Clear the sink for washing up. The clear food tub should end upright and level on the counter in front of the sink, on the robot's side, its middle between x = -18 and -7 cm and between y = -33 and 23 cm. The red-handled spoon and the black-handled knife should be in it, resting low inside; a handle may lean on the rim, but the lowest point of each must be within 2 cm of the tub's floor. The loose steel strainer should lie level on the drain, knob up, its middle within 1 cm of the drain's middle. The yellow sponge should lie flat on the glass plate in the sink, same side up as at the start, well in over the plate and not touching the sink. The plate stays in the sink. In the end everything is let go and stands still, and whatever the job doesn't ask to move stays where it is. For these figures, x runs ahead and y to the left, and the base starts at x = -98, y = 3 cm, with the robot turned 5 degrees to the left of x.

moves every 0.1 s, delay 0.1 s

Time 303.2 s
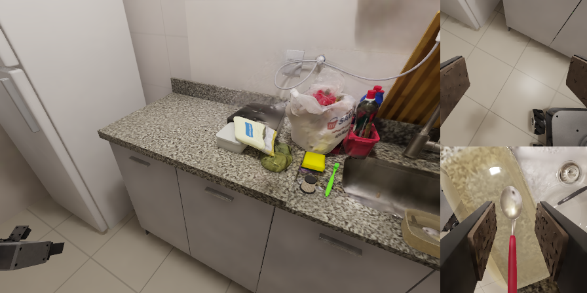C536 R645605328485597518580501560030e685567236 L385634322495583556600503503078e391617202 E500536

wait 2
R504504506500504501500e500502502
R514518520500514503500e498511507
R527536536499526504500e496521513
R536555546498534504500e493527519
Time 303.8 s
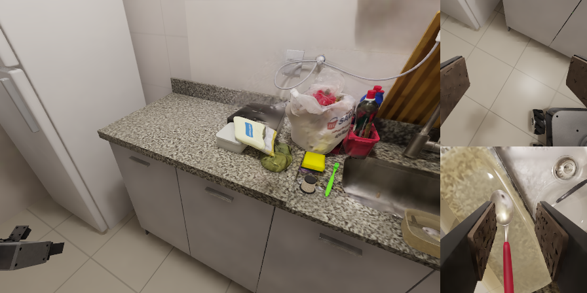C536 R649610334486597520588504547030e684570238 L385634323496583556600503503078e391617202 E500536

R541571547497538503500e491531523
R542581542496538501500e489532527
R540582535495534498500e488529529
R534575525495528495500e488524528
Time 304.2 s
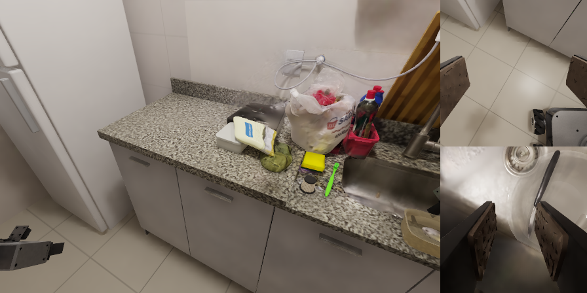C536 R670646354497598520599506484030e680583248 L385634323495583556600503503078e391617202 E500536

R525558517497520494500e490518522
R515535510498511496500e494510514
R505513503499504499500e498504506
hold
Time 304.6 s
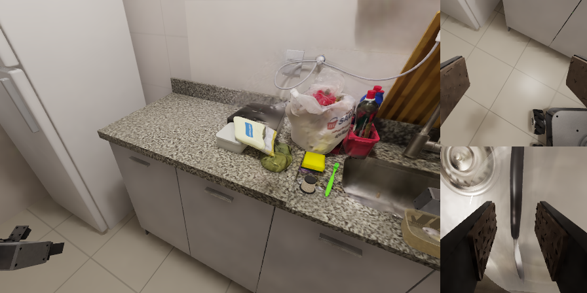C536 R676664358506599516594500465030e677589255 L385634322495583556600503503078e391617202 E500536

hold
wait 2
R500504501
R500508501
R501508501
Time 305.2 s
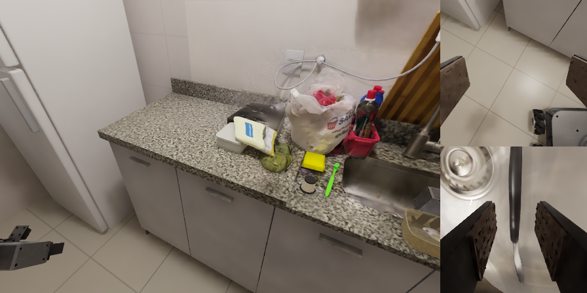C536 R677665359506598516593500464030e676590256 L385634323495583556600503503078e391617202 E500536

R500509500
R500508500
R500506500
R500505500
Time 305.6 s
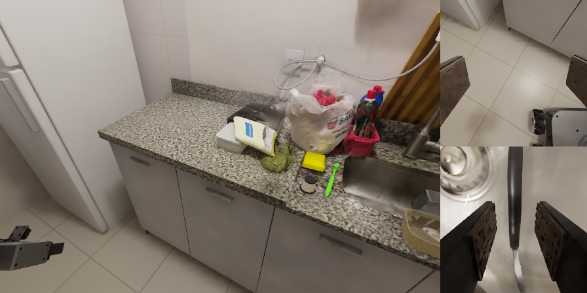C536 R677667359506598516593500464030e675591256 L385634323495583556600503503078e391617202 E500536

R500505501
R500505501
R500505500
R500504500
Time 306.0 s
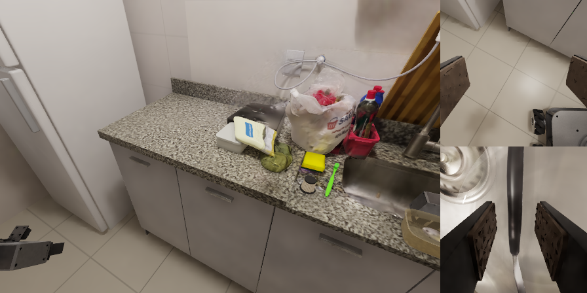C536 R677670359506598516593500464030e675592256 L385634323495583556600503503078e391617202 E500536

R500503500
R500503500
R500503500
R500503500
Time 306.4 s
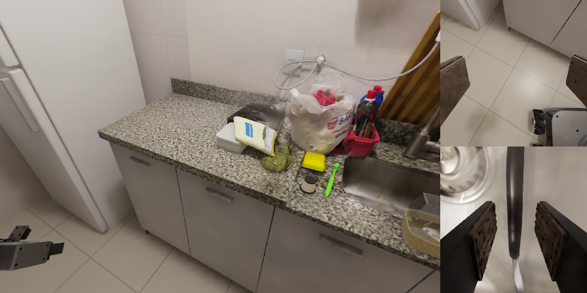C536 R677671359506598516593500464030e675592256 L385634323495583556600503503078e391617202 E500536

R500503500
R500503500
R500503500500501500500
R500502500
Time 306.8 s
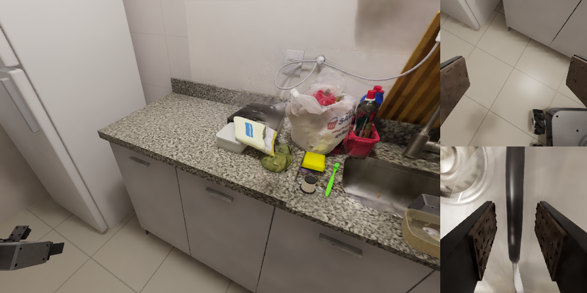C536 R677672359506598516593500464030e674593256 L385634323495583556600503503078e391617202 E500536

R500502500
R500503500
R500503500
R500502501
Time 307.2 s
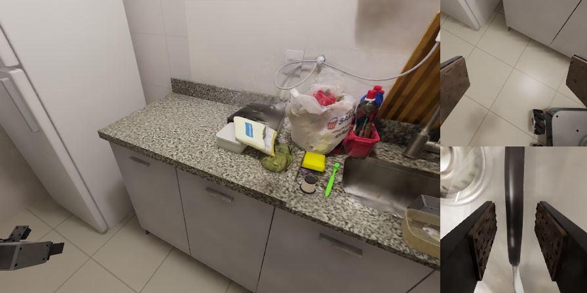C536 R677673359506598516593500464030e674593256 L385634323495583556600503503078e391617202 E500536

hold
hold
hold
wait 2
R500500500500500500470
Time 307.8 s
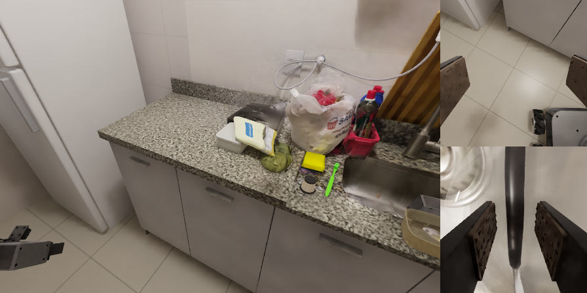C536 R677674359506598516593500463030e674593256 L385634323495583556600503503078e391617202 E500536

R500500500500500500470
R500500500500500500488
R500500500500500500489
R500500500500500500489
R500494501
R501489502
R501488501
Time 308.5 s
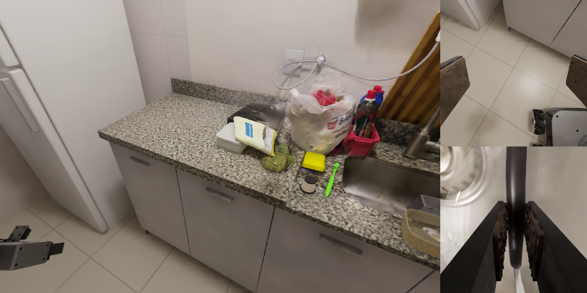C536 R677672360506599516593500464012e674593257 L385634323495583556600503503078e391617202 E500536

R502486502
R502486502
R501491502
R500497501
